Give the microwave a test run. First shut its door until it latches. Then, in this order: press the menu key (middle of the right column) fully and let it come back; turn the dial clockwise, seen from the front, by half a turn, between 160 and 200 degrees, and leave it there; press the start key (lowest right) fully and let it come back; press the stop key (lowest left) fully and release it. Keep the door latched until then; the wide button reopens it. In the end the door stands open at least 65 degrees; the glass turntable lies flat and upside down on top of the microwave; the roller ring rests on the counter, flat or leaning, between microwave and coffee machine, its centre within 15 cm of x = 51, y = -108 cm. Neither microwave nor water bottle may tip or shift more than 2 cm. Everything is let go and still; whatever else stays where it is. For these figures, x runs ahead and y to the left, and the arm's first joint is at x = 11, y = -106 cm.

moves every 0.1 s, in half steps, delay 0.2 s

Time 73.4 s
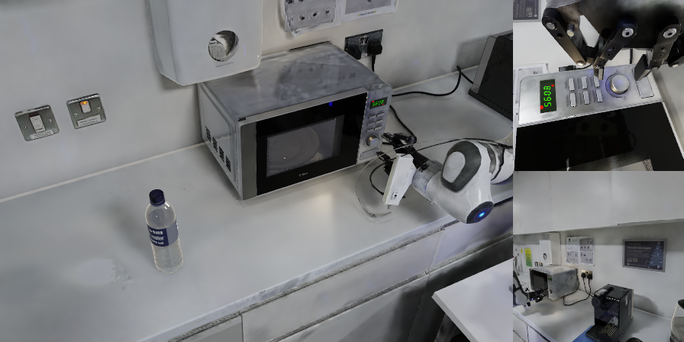C539 R584696517457512589512403519050e675588442

R487500511
R493498515
R495496515
R495498515
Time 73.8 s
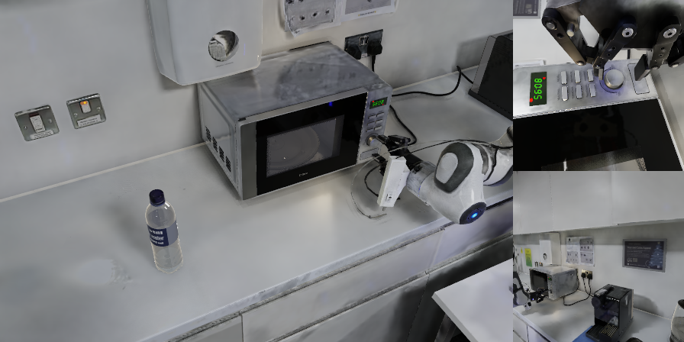C539 R581697519457512590511402518050e673589444

R495498513
R493498513
R493500513
R495500509502500500460
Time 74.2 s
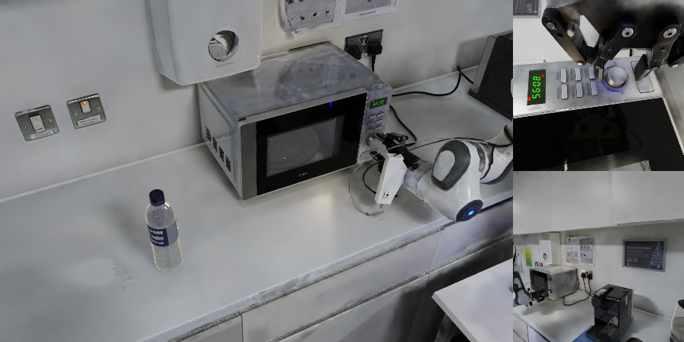C539 R581696521458511590511402518050e672589446

R498500504502500500460
R500500502502500500460
R500500500502500500462
R500498498502500500470
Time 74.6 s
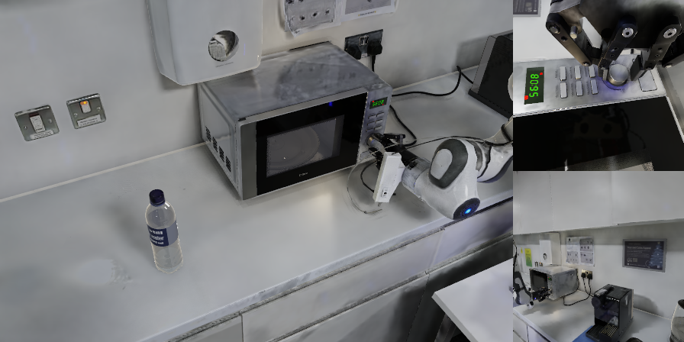C539 R580696522458511590511402518031e671590447

R500498498502500500470
R500498498502500500470
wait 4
R500498498494502519490
R500498498486504538490
R500498498469508571490
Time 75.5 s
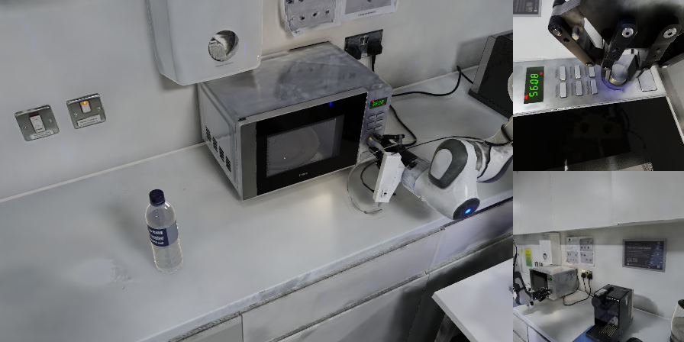C539 R580696522458511590512402518031e671590447

R500498498455510597490
R500498498447512614490
R500498498444514622490
R500498498442514624490
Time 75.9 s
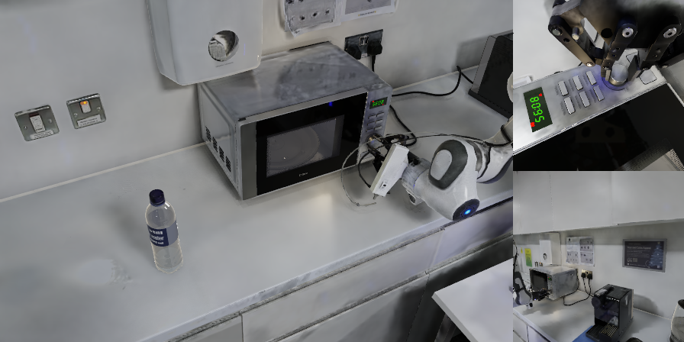C539 R580696522458511590549419532030e671590447

R500500500440514626490
R500500500440514626490
R500500500440514628490
R500500500440514628490
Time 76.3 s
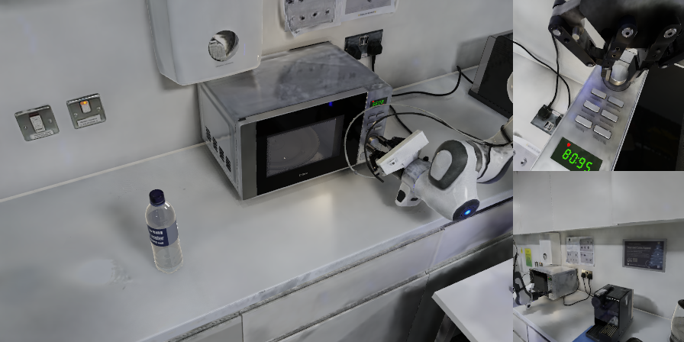C539 R580696522458510590586473543030e671590447

R500500500438514629490
R500500500438514629490
R500500500438514629490
R500500500438514629490
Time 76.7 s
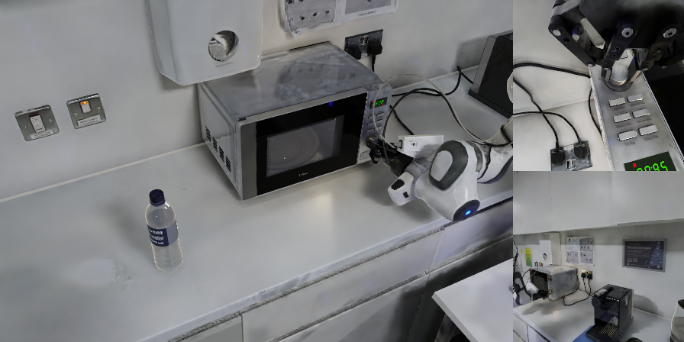C539 R580696522457510590584541535030e671590447

R500500500438516629490
R500500500438516627490
R500500500436514627490
R500500500444512610490
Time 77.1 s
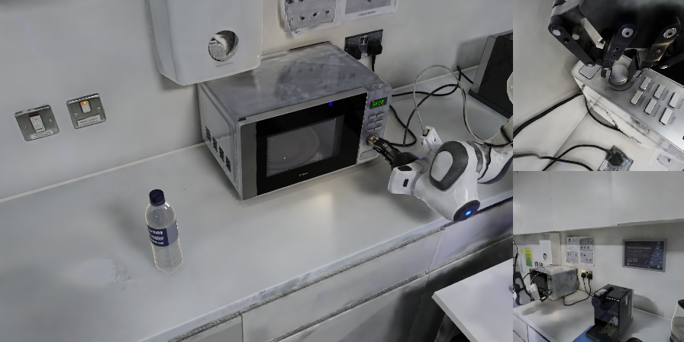C539 R580696522457509590543590511030e671590447

R500500500455510591490
R500498498470506559490
R500498498481504534490
R500498498488502517490
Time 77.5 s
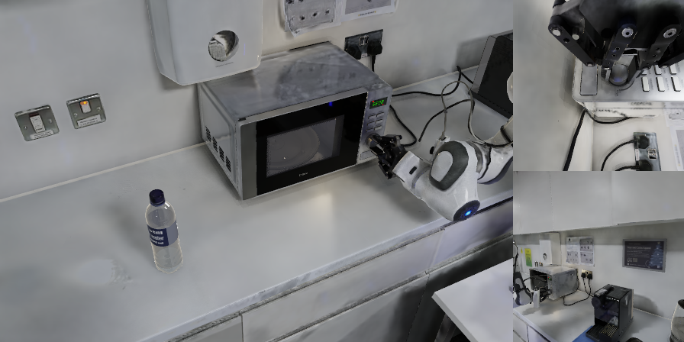C539 R580696522457509590497599488030e671590448

R500498498493502511490
R500498498495502507490
R500498498495502507514
R500498498494502505514
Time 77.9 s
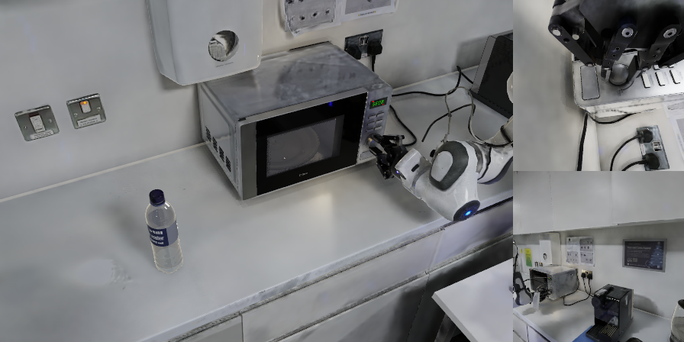C539 R580696522457509590491599485030e671590448

R500498498496500504514
R500500500496500502508
R504502500
R504504500
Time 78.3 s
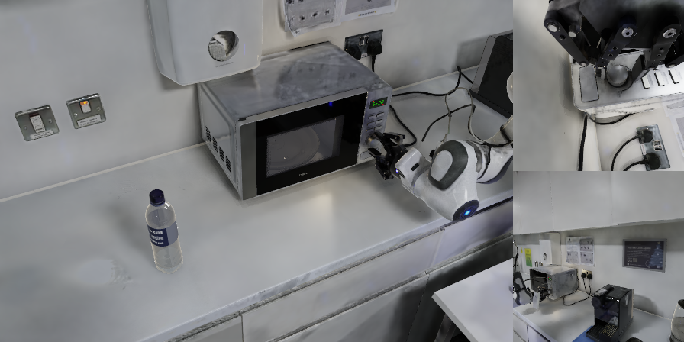C539 R580696522457509590488598484044e671590448

R504502498
hold
hold
hold
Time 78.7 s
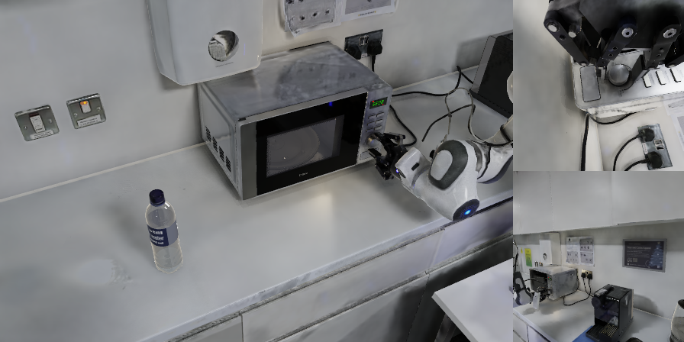C539 R580697522457510590488598483043e671590448

R502496500
R507496489
R512498479
R517500466
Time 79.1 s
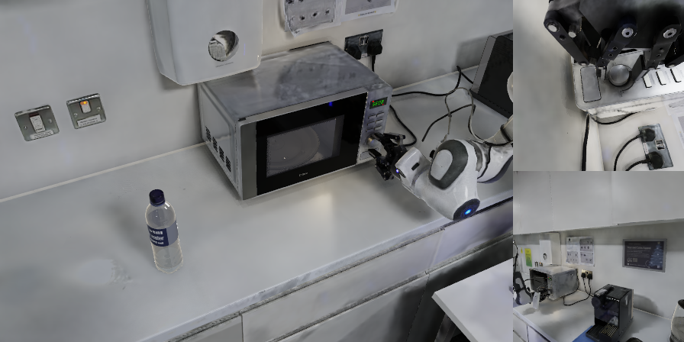C539 R580696522457511590488598483043e671590447

R522500458
R524496455
R524494457
R521480470509498493460
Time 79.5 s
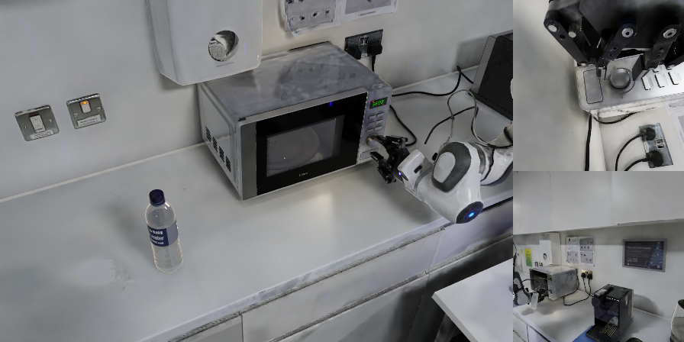C539 R581697519458512590489598482043e672589446

R519468484517498488460
R518450500524498480460
R519438512530498473468
R516442525524498480478
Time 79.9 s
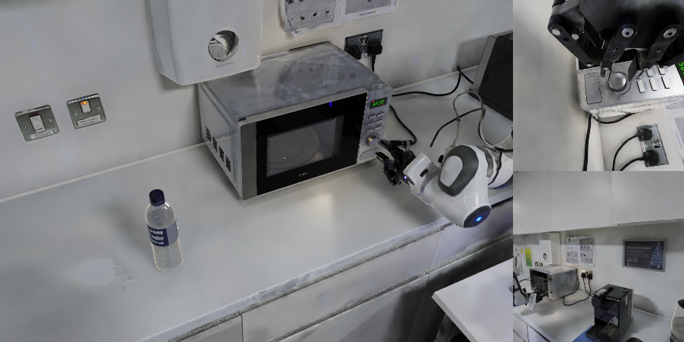C539 R584695516457511590493599485022e675588442

R515452535519498486486
R513470529511498493500
R505486528507498493500
R498496524506498495500
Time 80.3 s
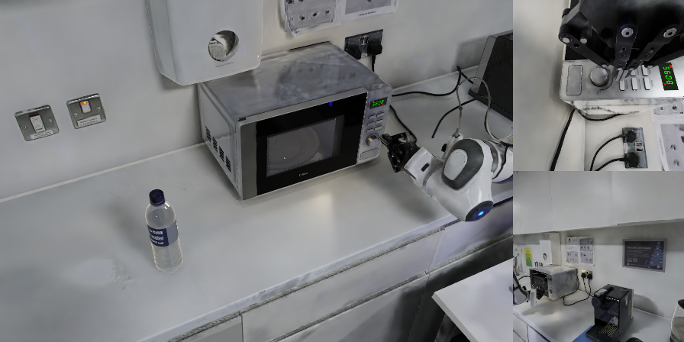C539 R585687519458505591499600494000e678587439

R492500521504496496500
R488500523504496496500
R486502523
R484502524
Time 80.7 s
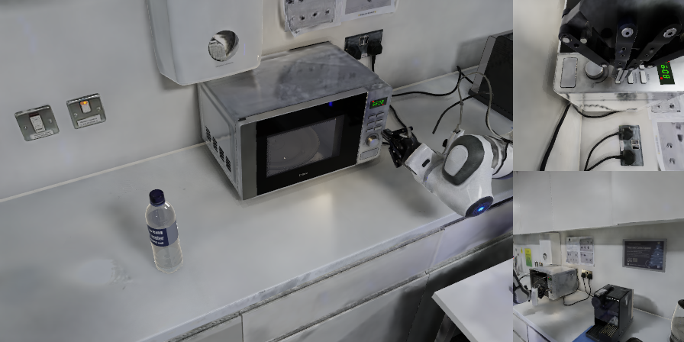C539 R586686521458504591500600495000e679587439

R484506522
R482508520
R482510520
R482512520
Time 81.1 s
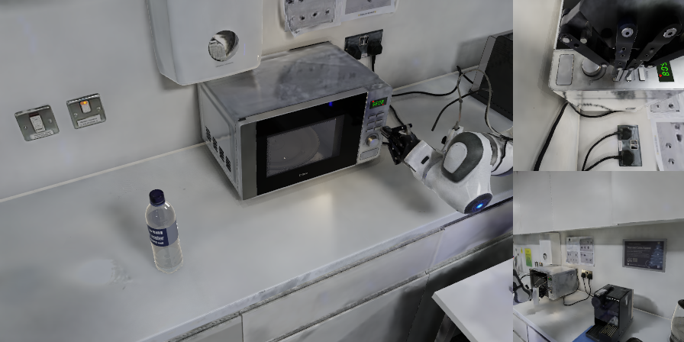C539 R586685523458504591500600496000e679587439

R482512520
R484512522
R484512518
R485512515
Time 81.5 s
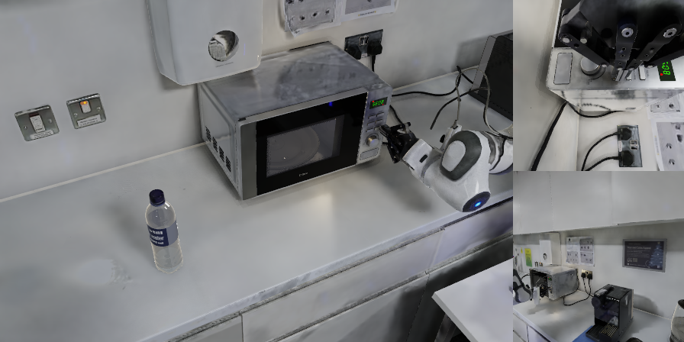C539 R585685524458504591500600496000e678587440

R487512513
R487512511
R487512511
R489512511
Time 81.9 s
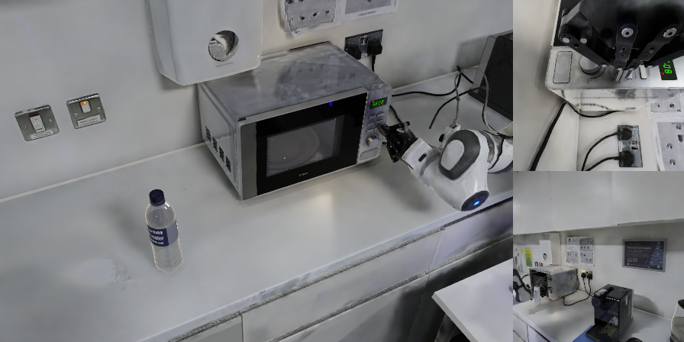C539 R584685525458504591500600496000e678587440

R491510507
R493506507
R500500500
hold
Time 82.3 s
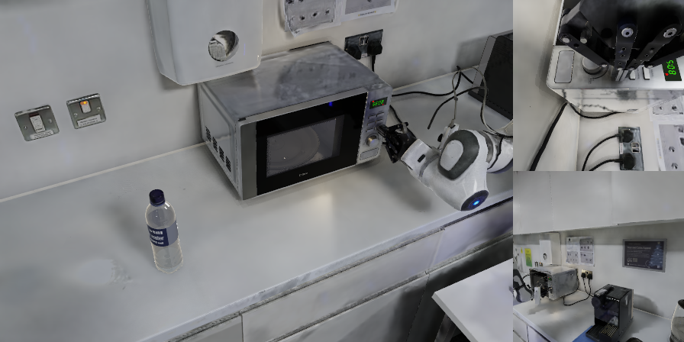C539 R584686525457504590502600496000e677587441

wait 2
R507500485
R515500470
R500500456
R486498441
R485492447
R476490458
R471486475
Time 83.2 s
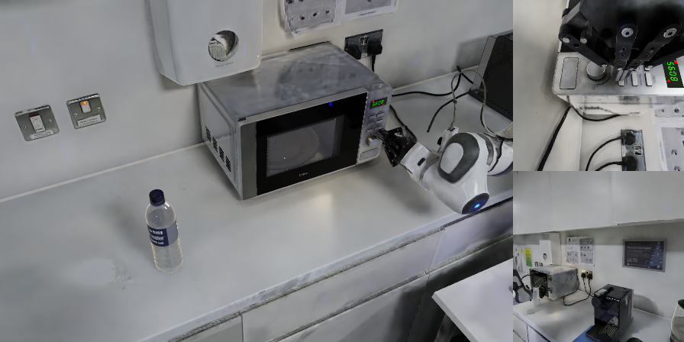C539 R582688520456506590503600494000e677587441

R476488484504504502500
R481492494
R488496501
R492498505
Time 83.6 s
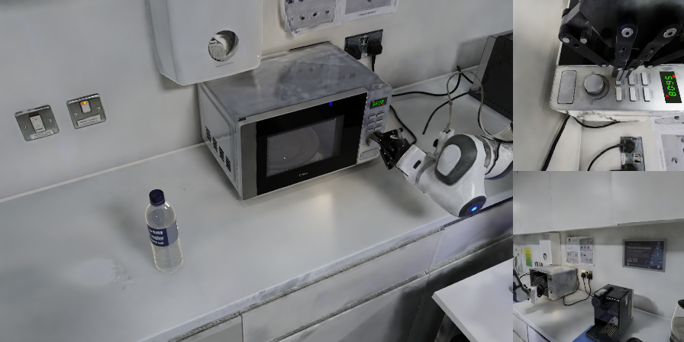C539 R578687518456506589503600495000e676588440

R495498509502504502500
R497496510504504502500
R497496514504504502500
R499496512504504502500
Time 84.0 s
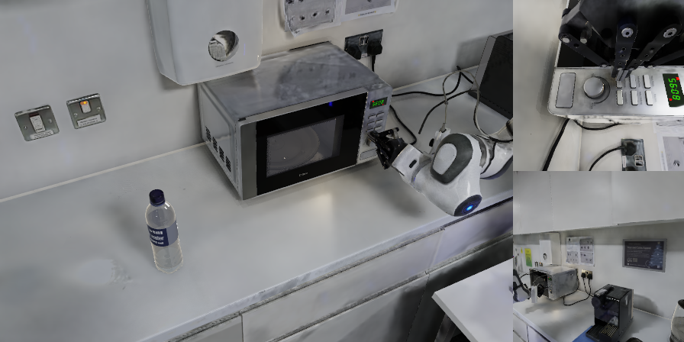C539 R576687519456507590503600494000e675588442

R499496512
R499496510
R497494508
R497494508
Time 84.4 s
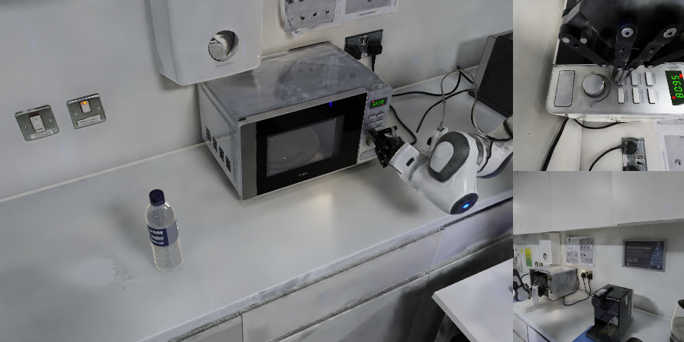C539 R576687521457507590503600494000e674588443

R497494510
R497494508
R497494508
R497494508
R497494508
R497494508
R497494508
R497494508
R497494508
R497494508
R497494508
R497494508
R497494508
R497494508
R505494493
R512494477
R524498455
R534504434502502502500
R541528442492502497500
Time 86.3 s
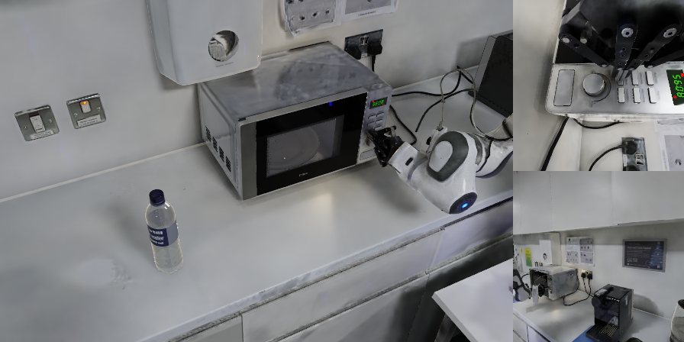C539 R576687521457507590503600494000e674588443

R542548456483502494500
R542562476475502490500
R539572488469502489500
R536574499469504487500
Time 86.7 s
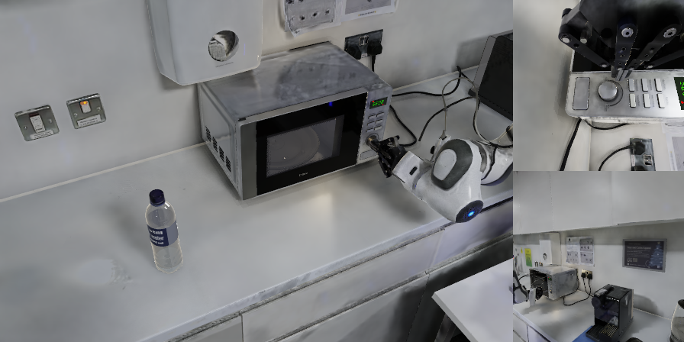C539 R578695515457515589507599487000e674588443

R533576505469504487500
R519560512477504490500
R506544520483502494500
R494526523492502497500
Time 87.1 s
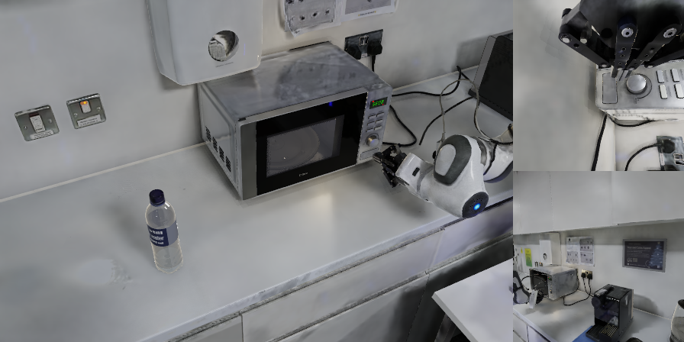C539 R583705516459530586513595473000e674589445

R488518523494500499500
R486512521
R486510519
R488506517
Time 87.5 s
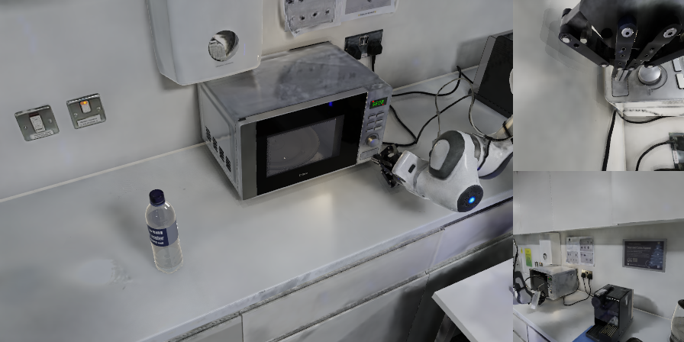C539 R582708520460533585514594470000e672590448

R489506515
R489506515
R489504515
R488502519
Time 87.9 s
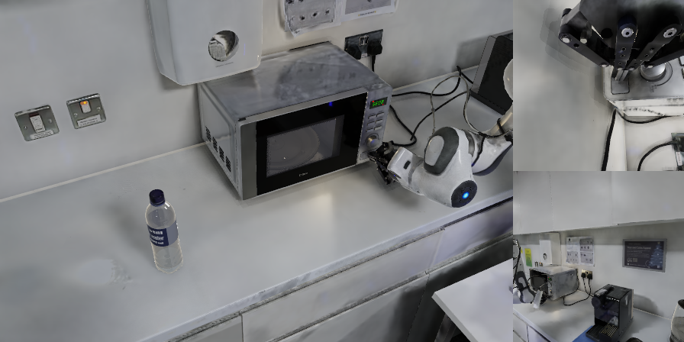C539 R580709523460534585514594469000e671591451

R486502525
R488502521
R492502517
R493500511
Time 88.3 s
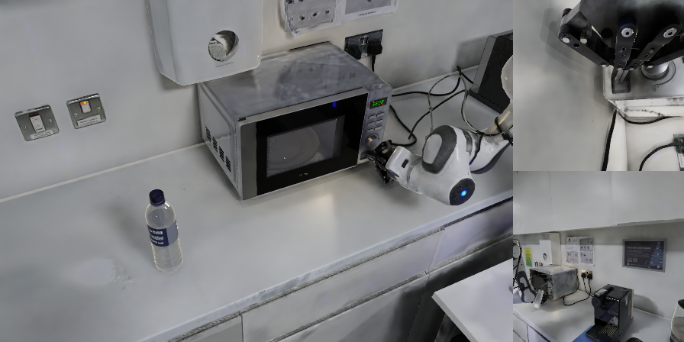C539 R579709525460534585514594469000e671591452

R495500509
R503498492
R512498475
R523496448
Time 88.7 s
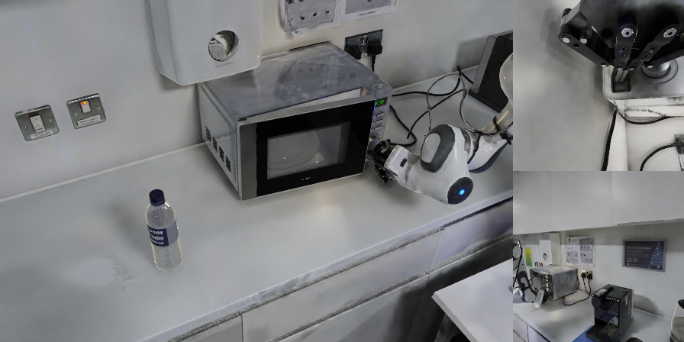C539 R579709525460534585514594469000e670591452

R535494424
R545484407
R555472400500502502500
R552442419496502498500
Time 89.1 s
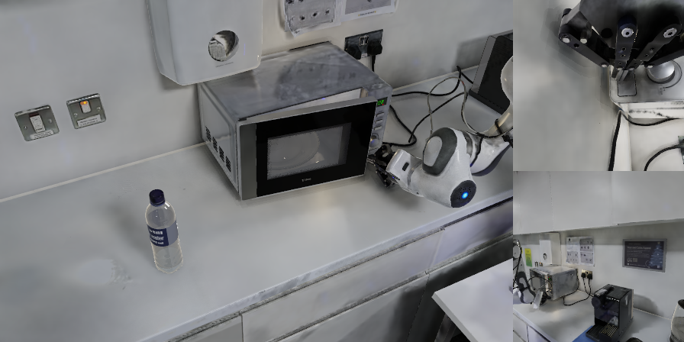C539 R580711521460536584516593468000e671591451

R548414439492502497500
R542392460487502495500
R540380474485502493500
R540380482483502492500
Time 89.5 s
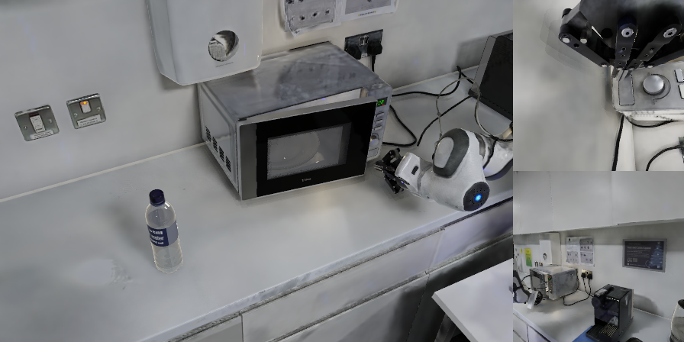C539 R583705511460542582518591462000e678587440

R541386486483502492500
R537390486483502492500
R533396485481502492500
R527400485481502492500
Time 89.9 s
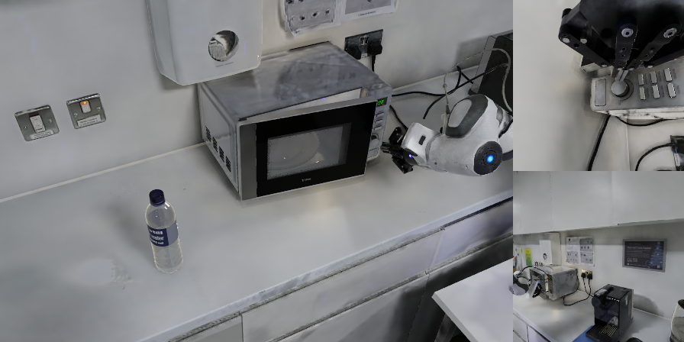C539 R585691510463551578522586454000e689585428

R525404488479500490500
R521408490477500490500
R517414488475500488500
R509418489473500487500
